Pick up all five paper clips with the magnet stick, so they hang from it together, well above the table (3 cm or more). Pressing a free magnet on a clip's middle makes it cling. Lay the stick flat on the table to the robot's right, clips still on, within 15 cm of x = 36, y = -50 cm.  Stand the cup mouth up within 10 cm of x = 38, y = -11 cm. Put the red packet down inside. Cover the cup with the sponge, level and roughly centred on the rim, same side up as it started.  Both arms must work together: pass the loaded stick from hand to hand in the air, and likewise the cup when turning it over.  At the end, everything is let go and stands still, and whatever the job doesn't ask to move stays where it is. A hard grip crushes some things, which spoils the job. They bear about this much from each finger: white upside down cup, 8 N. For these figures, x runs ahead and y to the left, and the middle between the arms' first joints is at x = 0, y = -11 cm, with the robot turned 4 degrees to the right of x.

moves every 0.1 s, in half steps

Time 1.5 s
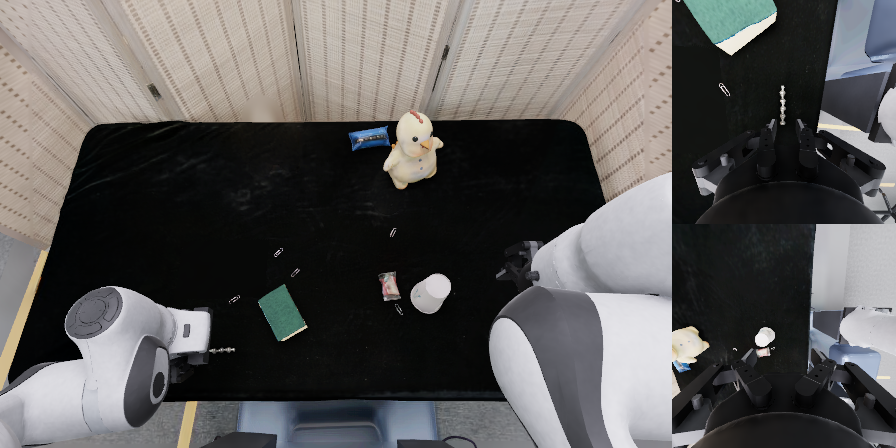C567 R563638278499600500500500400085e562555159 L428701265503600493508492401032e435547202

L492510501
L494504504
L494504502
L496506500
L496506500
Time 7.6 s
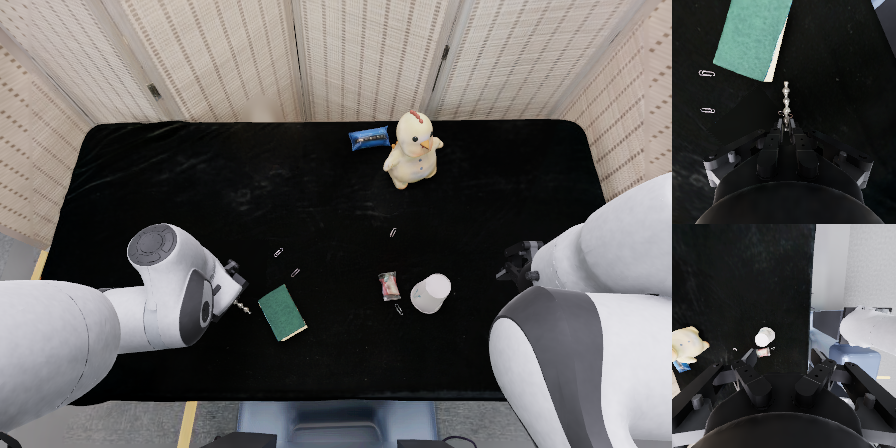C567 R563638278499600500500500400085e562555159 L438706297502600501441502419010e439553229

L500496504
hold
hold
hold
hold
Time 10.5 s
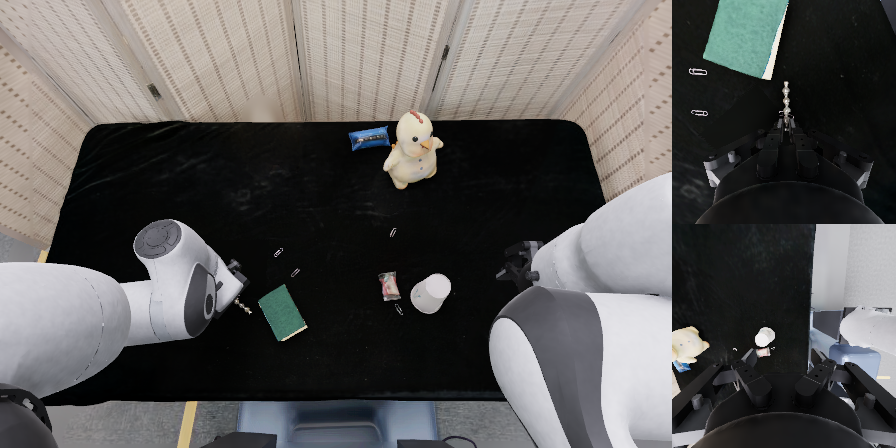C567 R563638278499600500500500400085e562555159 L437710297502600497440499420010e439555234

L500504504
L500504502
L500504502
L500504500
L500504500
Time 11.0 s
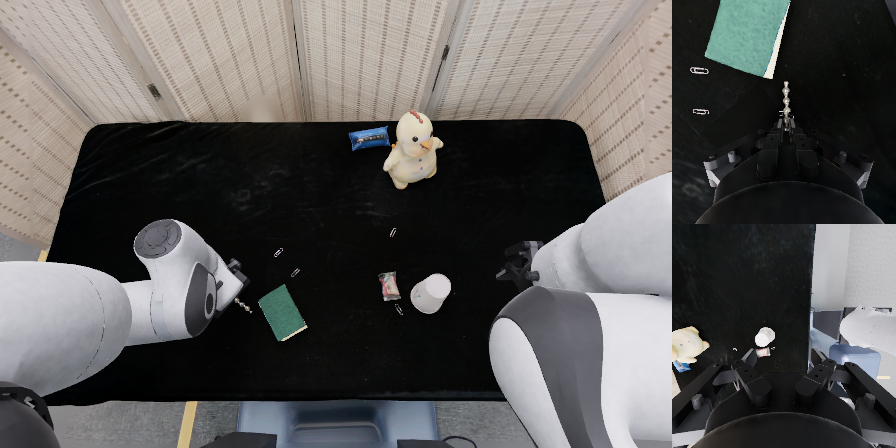C567 R563638278499600500500500400085e562555159 L437710298502600498440500420010e439555234

L500498498
L500492498
L498476506
L497462514500498500490
L491452540500494500490
L484442559498490500490
L492442590498486502490
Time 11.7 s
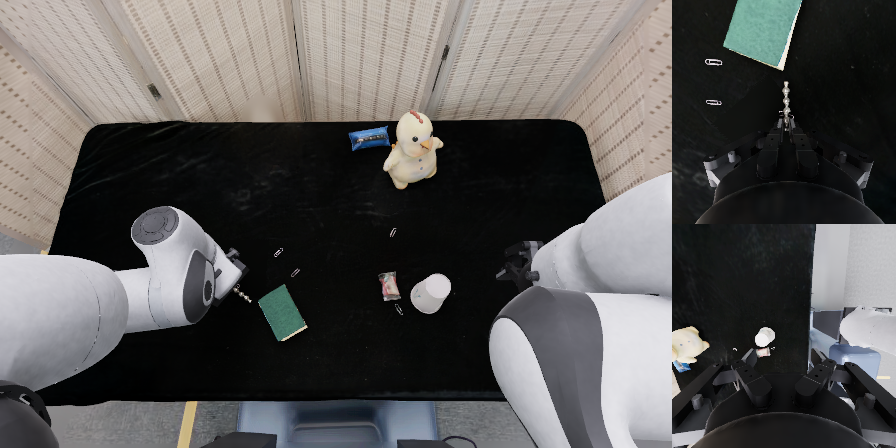C567 R563638278499600500500500400085e562555159 L437706305503600499441501419010e439555235

L503446610500482502490
L537466615500478502490
L567490610498478504490
L593512582496480504490
L609526557496480504490
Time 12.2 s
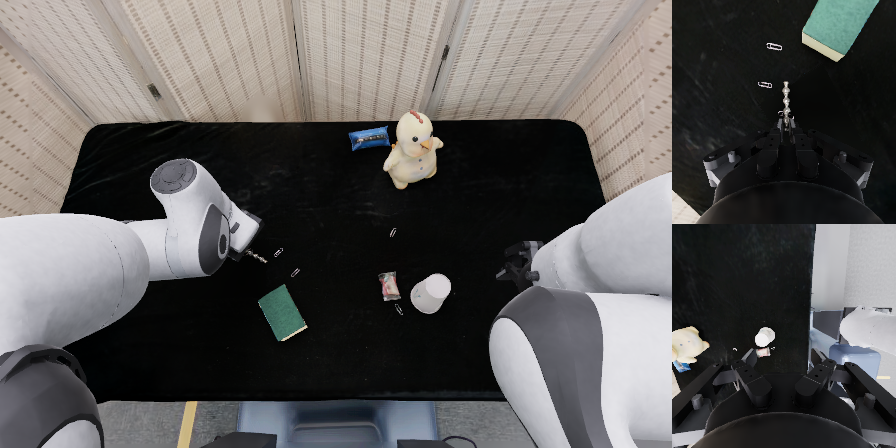C567 R563638278499600500500500400085e562555159 L446702325504600502451504413010e442559240

L590526534496484504490
L567518520496486504490
L531504512498490506490
L507492508500492506490
L496486506500494506490
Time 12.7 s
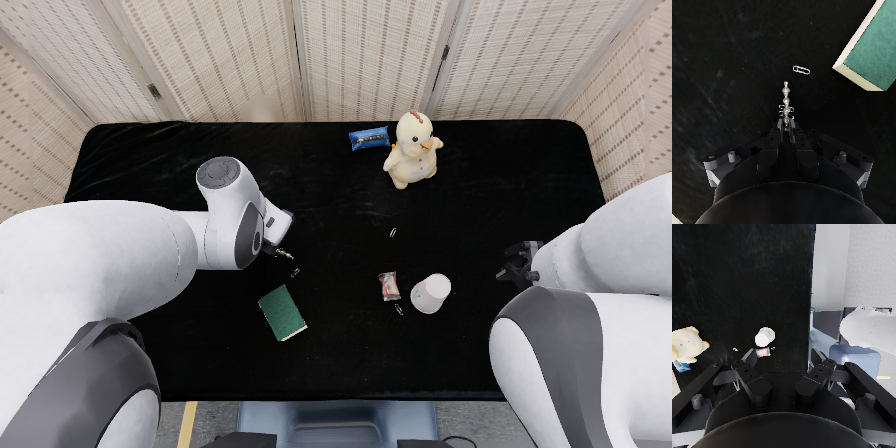C567 R563638278499600500500500400085e562555159 L458707328504600501455502411010e446563246

L492482503500496506490
L492482503500496506490
L492482501500496506490
L494484500
L496486496
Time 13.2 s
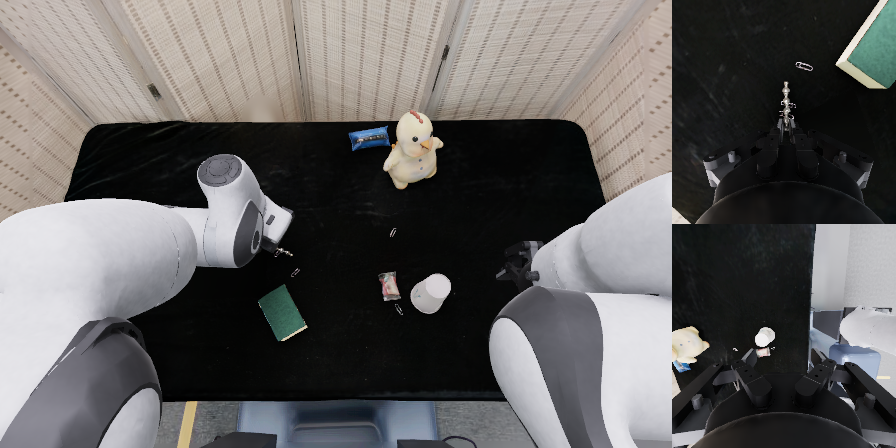C567 R563638278499600500500500400085e562555159 L457707329503600501457502410010e447563246

L500486494
L500488494
L500492494
L498496496
L498500496
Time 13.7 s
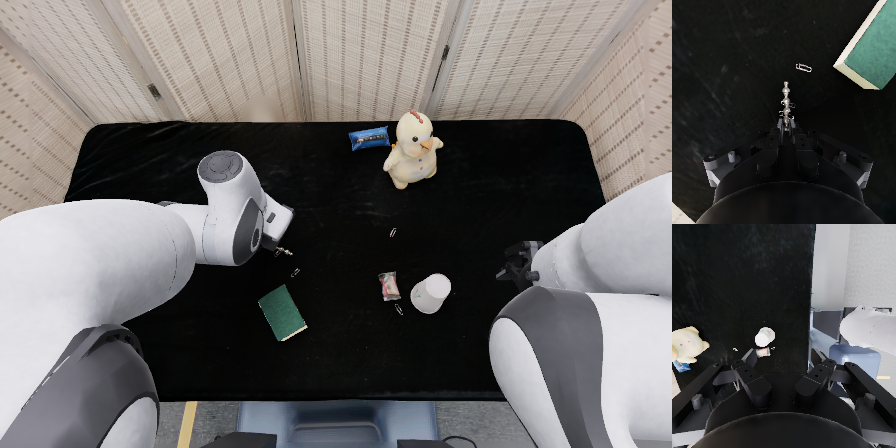C567 R563638278499600500500500400085e562555159 L457705329502600501457501410010e447563245

L498502496
L498502496
L500502496
L500502496
hold
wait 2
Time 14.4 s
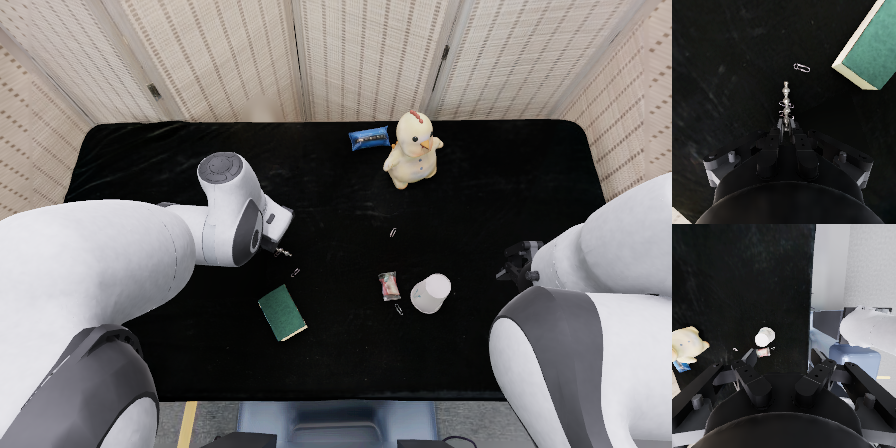C567 R563638278499600500500500400085e562555159 L457705328502600500457501410010e447563245

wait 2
L500504502
L500508502
L500514502
L500520502498502500490
L502524504
L502526506
L501528508
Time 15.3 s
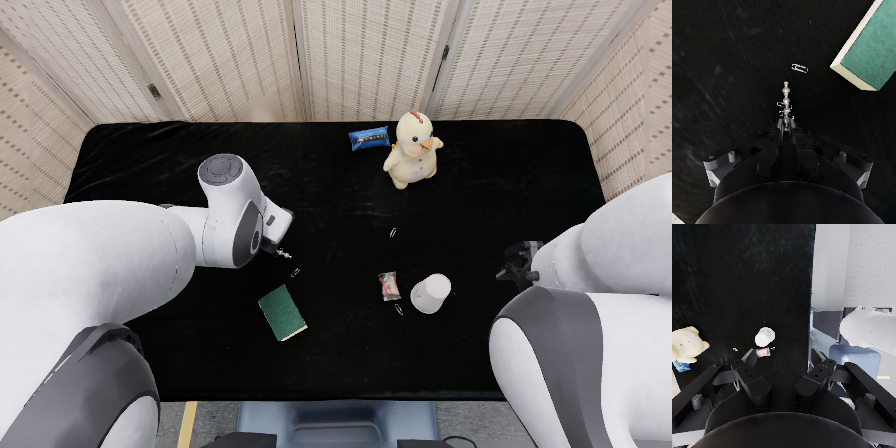C567 R563638278499600500500500400085e562555159 L457706327501600499457500410010e447563245

L501528510
L501526512
L503524514
L503522514
L503520514
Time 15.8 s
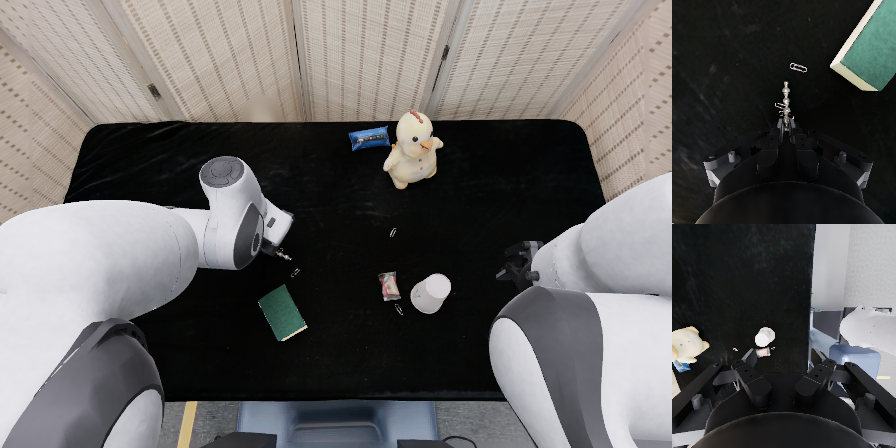C567 R563638278499600500500500400085e562555159 L457708326501600498457499410010e447563246

L503518514
L503518516
L503516516
L503516514
L503514512
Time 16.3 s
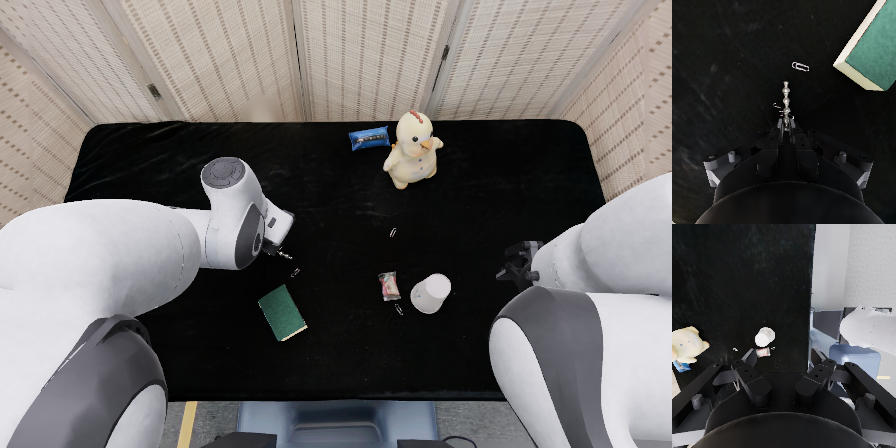C567 R563638278499600500500500400085e562555159 L457709327501600499457500410010e447564247

L501512508
L500508506
L500504502
hold
L498504498
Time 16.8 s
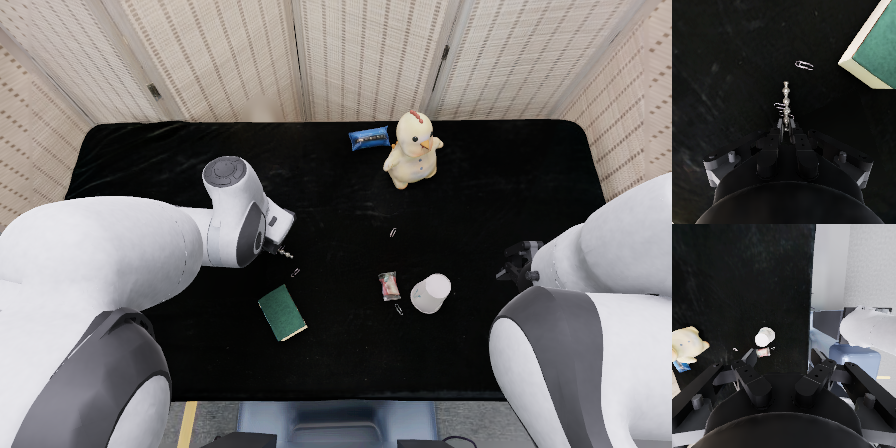C567 R563638278499600500500500400085e562555159 L457710328502600499456500410010e447565248

L498504498
L498504498
L498504498
L498498498
L498492498
L505474492
L513458485
L539444460
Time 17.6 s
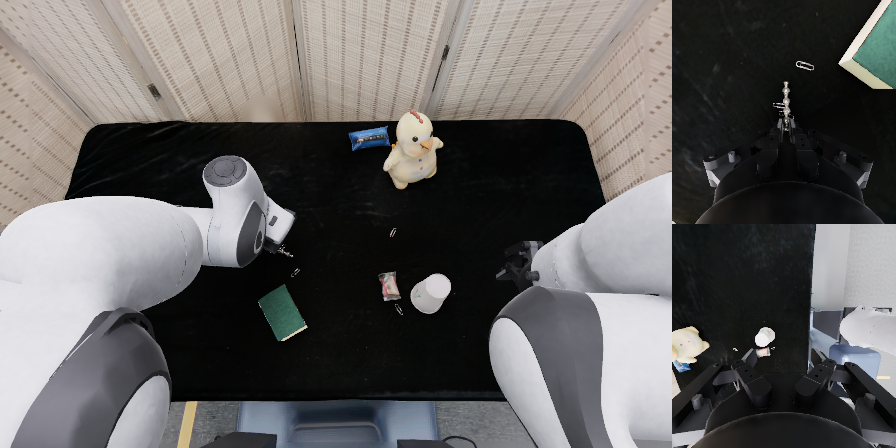C567 R563638278499600500500500400085e562555159 L458709329502600500456500410010e447565248

L564432436498498498490
L586444409498498496490
L597462390
L579484397500494496490
L558498411502494498490
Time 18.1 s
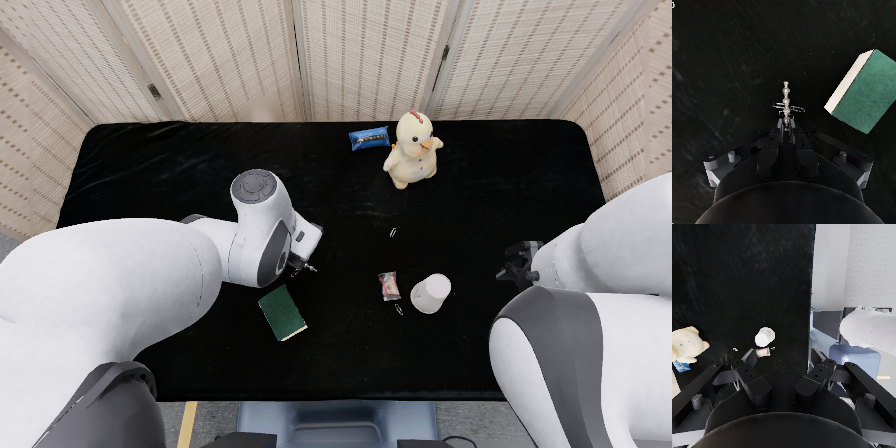C567 R563638278499600500500500400085e562555159 L474706318504600499453501412010e450561242

L528496440502492498490
L507488460500492498490
L498480476500490498490
L497476482502492498490
L497476482502492498490
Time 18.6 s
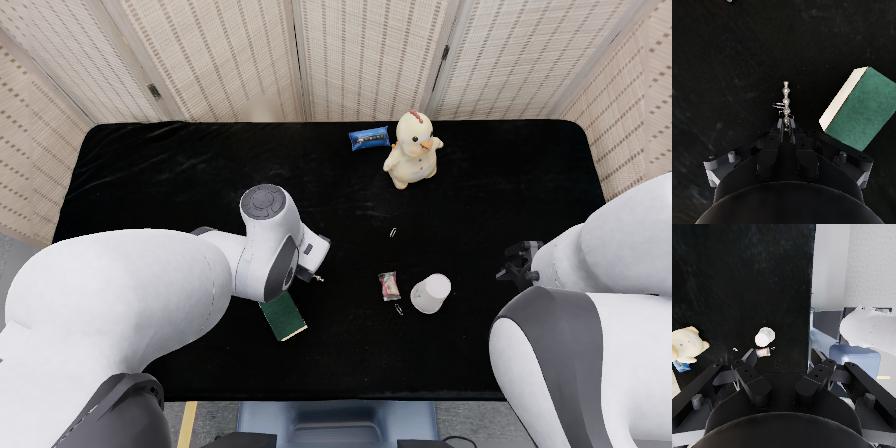C567 R563638278499600500500500400085e562555159 L477708314504600499454501411010e451560241

L495476482502492500490
L497478482500494500490
L497482486
L499488490
L500496494
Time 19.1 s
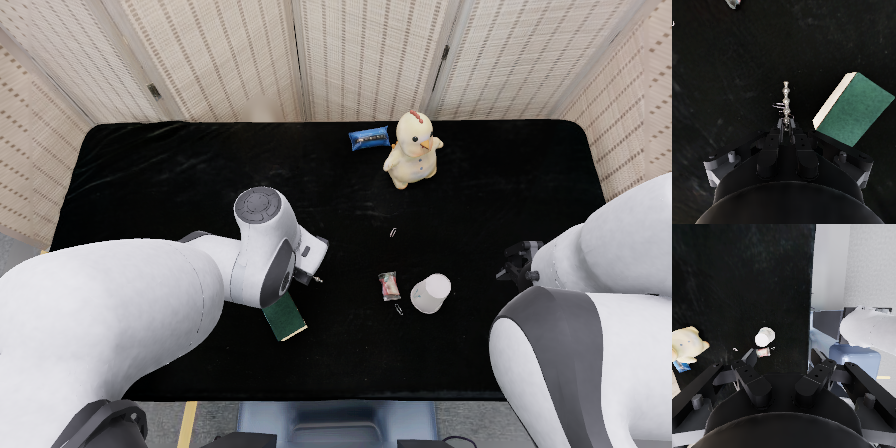C567 R563638278499600500500500400085e562555159 L476705312505600501456503410010e451558237

hold
L502504500
L500506502
L500504502
L500504502
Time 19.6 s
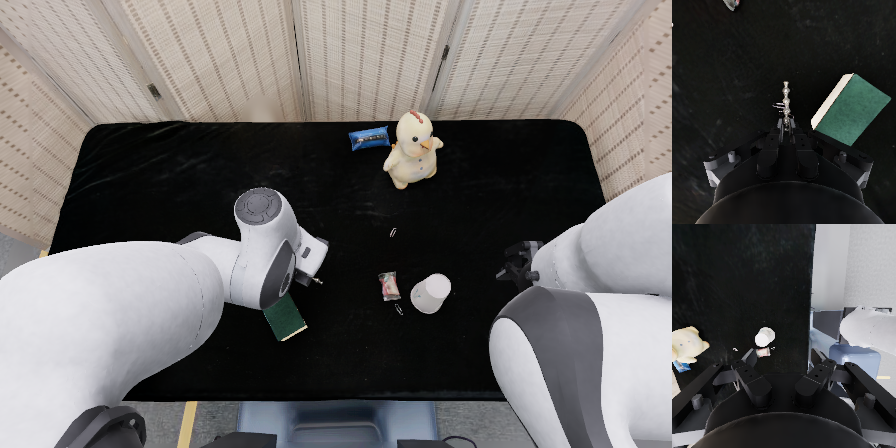C567 R563638278499600500500500400085e562555159 L476705311504600500456502410010e451558237

L502504504
L502504504
L502504506
L502504506
L502504506
L502504506
L502504504
L500502502
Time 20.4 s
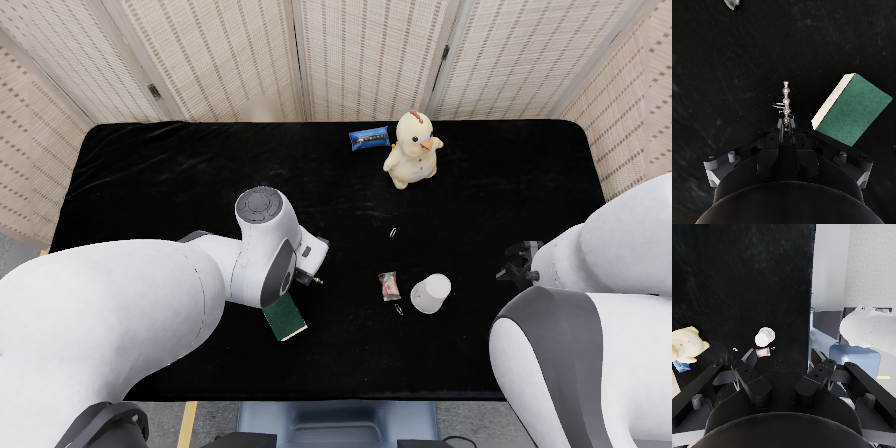C567 R563638278499600500500500400085e562555159 L476705312504600500456502410010e451558237

L500502502
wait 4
L500502500
L500506502
L502514504
L502518504498500500490
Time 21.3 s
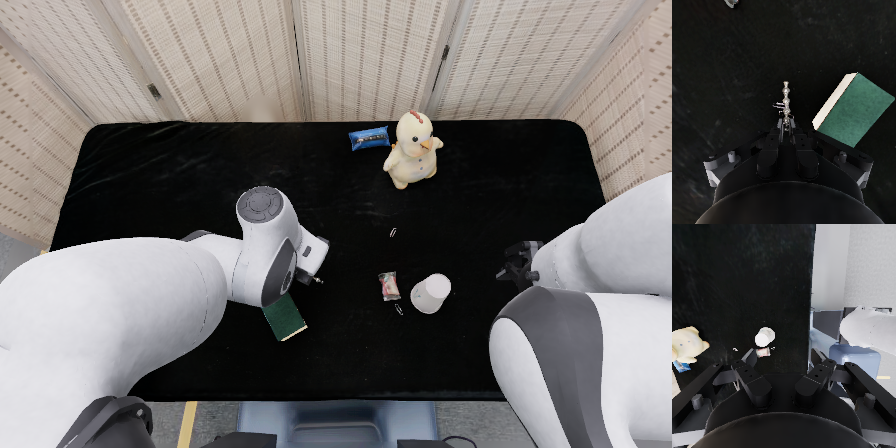C567 R563638278499600500500500400085e562555159 L476706312504600499456501410010e451559238

L502520506
L502520506
L502518506498500500490
L502516504
L502512504
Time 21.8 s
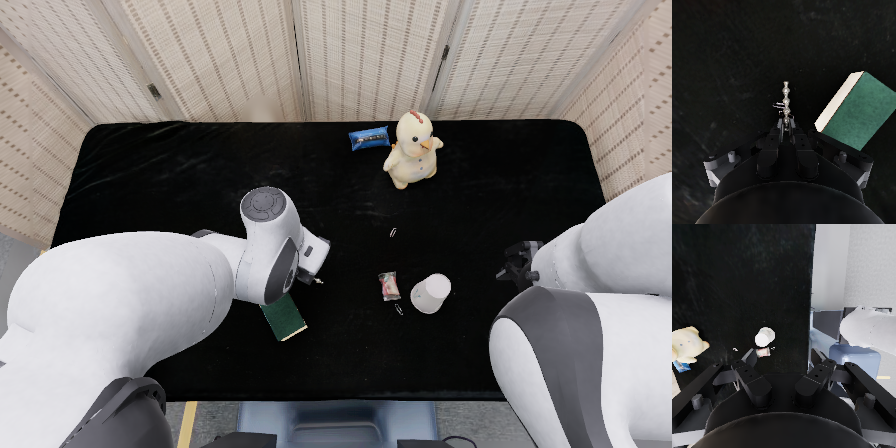C567 R563638278499600500500500400085e562555159 L476709312504600498456500410010e452560241

L502512502
L502510502
L502506502
L502504504
L502504502
L502504502
L500504502
L500504502
L500504502
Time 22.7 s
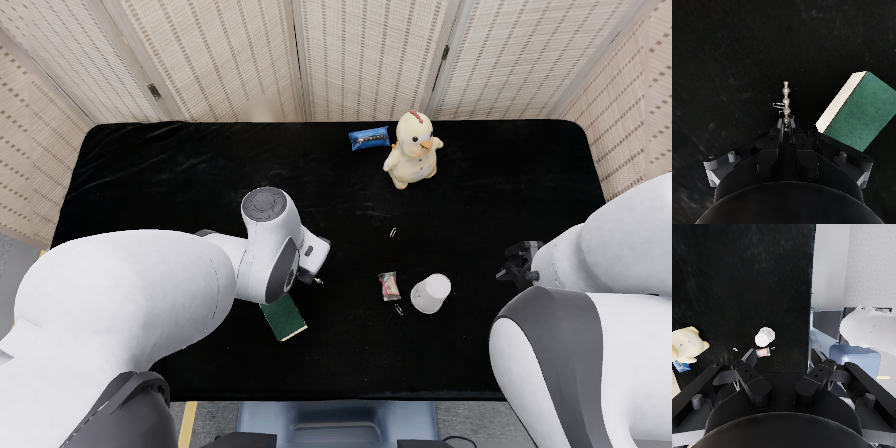C567 R563638278499600500500500400085e562555159 L477710312504600497457499410010e452561241

L500504502
L500504502
L500498502
L500494502
L504472498500496500490
L506454496500492500490
L525424484500478502490
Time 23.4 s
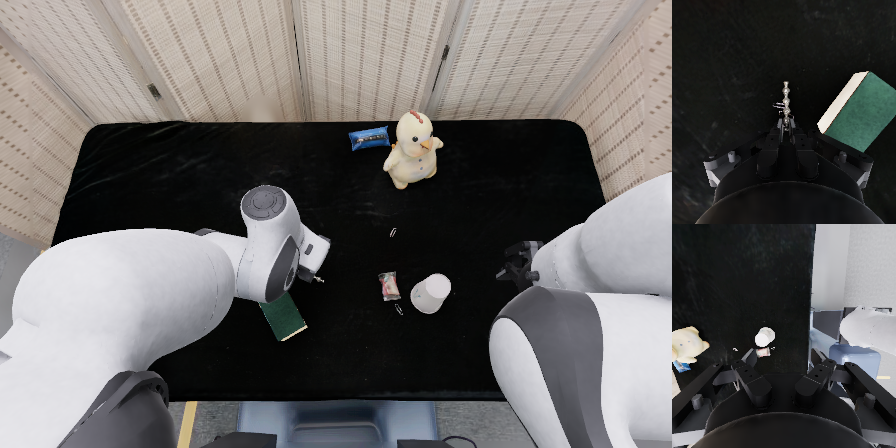C567 R563638278499600500500500400085e562555159 L477709313504600498457500410010e452561241

L542400467498462502490
L576398439498446504490
L600408416500436504490
L615436393500430506490
L620460379498426506490
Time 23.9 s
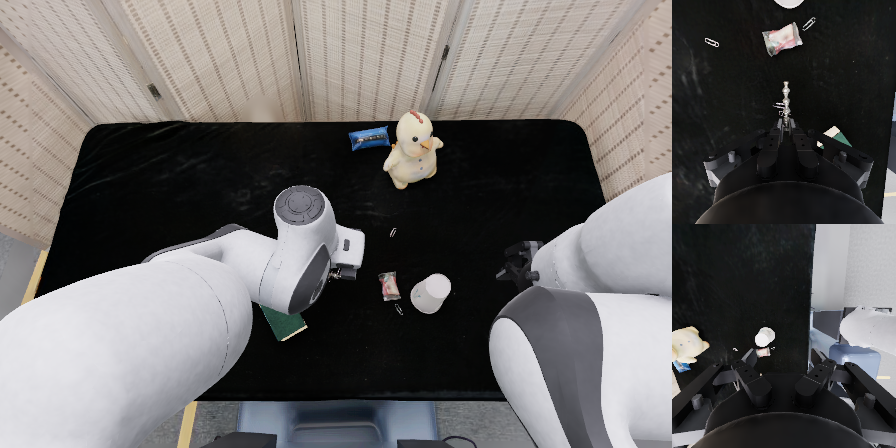C567 R563638278499600500500500400085e562555159 L496697305506600499492499400010e455556230

L618476379497424508490
L616484385499424508490
L594498406501432508490
L575510423502438506490
L545530447502448504490
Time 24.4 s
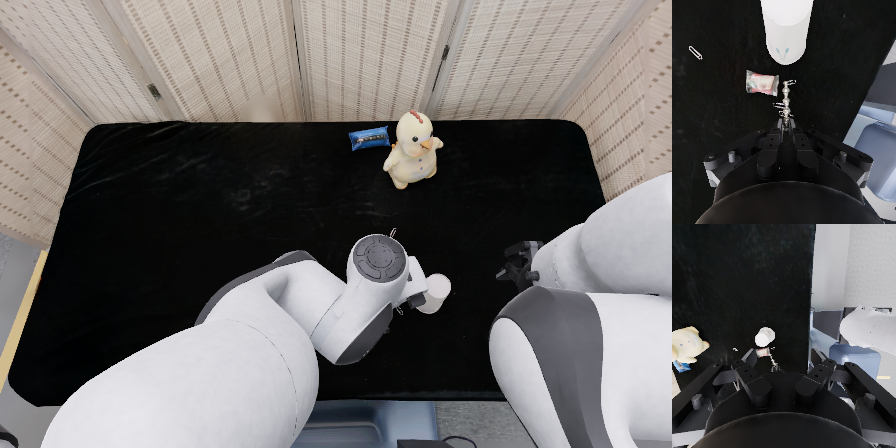C567 R563638278499600500500500400085e562555159 L520697286504600498534497406010e462555225

L524546467504456504490
L509548481504466504490
L503542488504472504490
L500524494504482504490
L498506500506490504490
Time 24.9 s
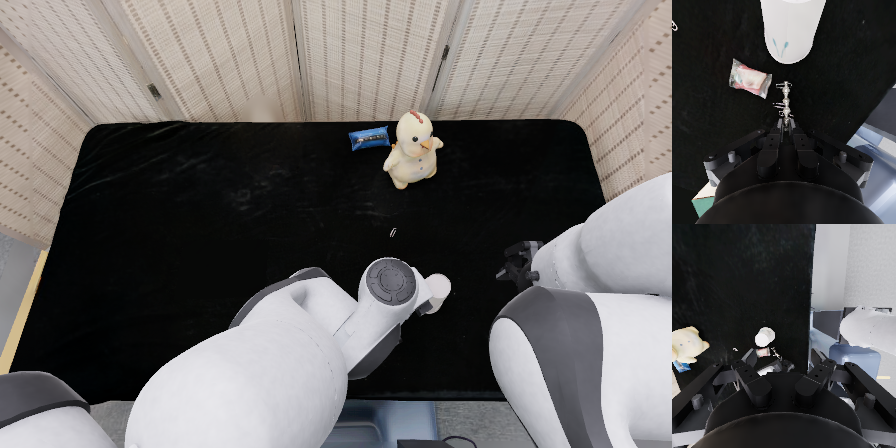C567 R563638278499600500500500400085e562555159 L523706282504600498551496414010e467559228

L498494504506494504490
L498488506506496504490
L496486506506498502490
L496488504504498502490
L496488502
